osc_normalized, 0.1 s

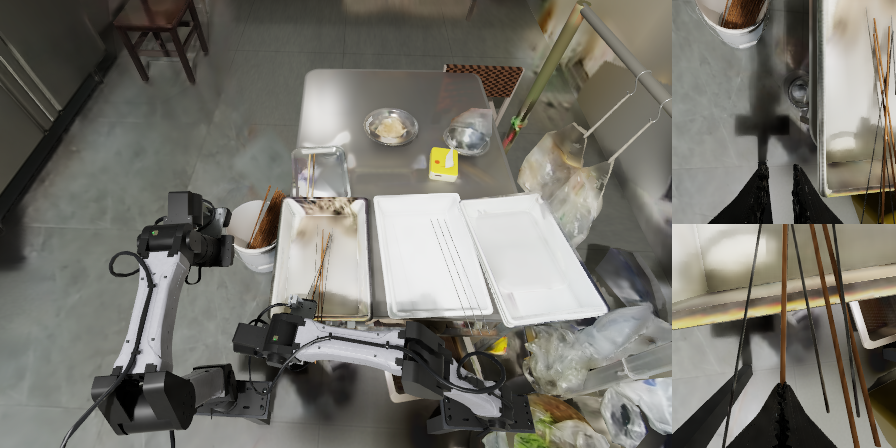R 129 136 83, 37 -5 -93, -14 -99 0, 2. L 281 315 215, 40 -14 -90, -2 -99 15, 18. Camera -105 41 951, 55 3 -84, 5 -100 0

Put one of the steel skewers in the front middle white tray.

[-0.002, 0.000, 0.039, 0.021, -0.005, 0.000, 1.00, 0.000, 0.000, 0.000, 0.000, 0.000, 0.000, 0.63]
